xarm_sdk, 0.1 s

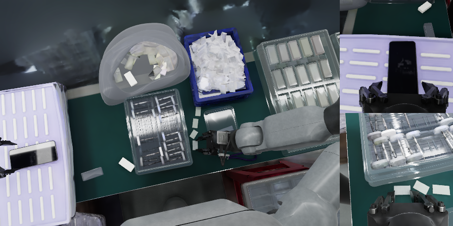R 261 -136 12, 10 46 -88, 98 -22 0, 35. L 347 507 137, 1 -42 -91, -100 -2 0, 88. Camera 171 -5 1231, 19 -4 -98, -21 -98 0
right.set_servo_cartesian([261.1, -136.1, 11.6, 179.9, -28.1, 77.5])
right.set_gripper_position(337)
left.set_servo_cartesian([346.8, 506.7, 137.1, -179.7, -25.1, -89.2])
left.set_gripper_position(841)

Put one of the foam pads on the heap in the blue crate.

right.set_servo_cartesian([261.2, -136.2, 11.6, 179.9, -28.1, 77.5])
right.set_gripper_position(266)
left.set_servo_cartesian([345.1, 507.6, 136.2, -180.1, -24.9, -88.9])
left.set_gripper_position(850)
